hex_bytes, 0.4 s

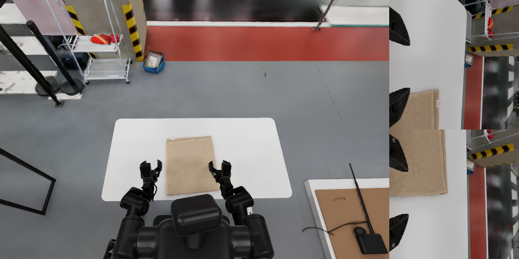R 175 1245 490, -9 51 86, 100 5 7, 67. L -232 1236 484, -8 49 87, 99 -2 10, 67. Camera 1353, 2 87 50, 100 -3 0

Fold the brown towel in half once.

6D282C89C7DD5FF7AA64F640A2081C80B5D182566A
